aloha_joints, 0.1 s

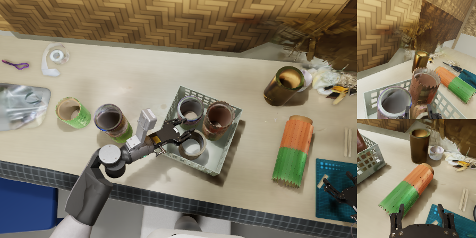R joints -42 16 61 -118 11 26 71, 259 -434 188, 76 29 -58, 36 -93 0, 70. L joints 16 33 10 -123 -32 31 -27, 381 54 203, 55 -77 -33, -74 -63 23, 38. Camera 173 61 1010, 27 3 -96, 10 -100 0
[0.271, 0.570, 0.171, -2.142, -0.555, 0.542, -0.476, 0.53, -0.736, 0.279, 1.065, -2.053, 0.188, 0.452, 1.234, 1.00]

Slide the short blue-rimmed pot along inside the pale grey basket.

[0.042, 0.611, 0.313, -2.109, -0.526, 0.703, -0.490, 0.51, -0.736, 0.279, 1.065, -2.053, 0.188, 0.452, 1.234, 1.00]
